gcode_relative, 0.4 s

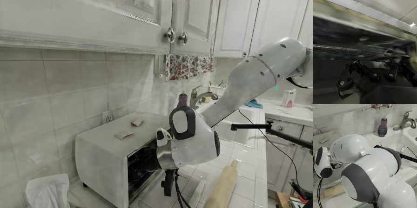R 752 86 83, 89 5 -46, -8 100 -4, 88. Camera 484 503 471, 31 -90 -29, -94 -34 4

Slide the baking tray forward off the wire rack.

G91 G1 X-4.6 Y-13.5 Z-0.7 A-0.1 B0.3 C-1.5 S88.4
